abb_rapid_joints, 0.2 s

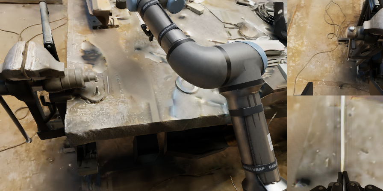R joints -87 -150 -35 -87 90 1, 857 -396 39, -3 0 -100, 3 -100 0, 6. L joints -43 -53 -111 -85 70 41, 374 379 375, 48 1 -88, 2 -100 0, 88. Camera 75 -2 712, 52 -29 -80, -30 -94 15
T_ROB_R: MoveAbsJ [-86.6,-149.6,-34.7,-87.3,90.0,1.3], vmax, fine, tool0;
T_ROB_R: g_MoveTo 5.6;
T_ROB_L: MoveAbsJ [-43.4,-53.1,-110.9,-84.8,70.1,41.4], vmax, fine, tool0;
T_ROB_L: g_MoveTo 87.6;

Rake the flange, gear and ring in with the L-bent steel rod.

T_ROB_R: MoveAbsJ [-86.5,-149.1,-36.6,-87.9,90.2,1.4], vmax, fine, tool0;
T_ROB_R: g_MoveTo 0.1;
